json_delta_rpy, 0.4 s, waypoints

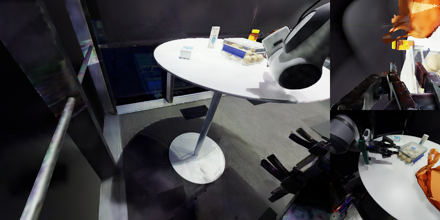R 541 -188 107, 51 -86 1, 0 -2 -100, 33. Camera 300 522 226, 63 -44 -64, -54 -84 4

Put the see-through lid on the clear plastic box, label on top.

{"arm": {"position": {"x": -16.9, "y": 19.3, "z": 18.5}, "rotation": {"roll": -0.9, "pitch": -1.4, "yaw": 0.0}}}
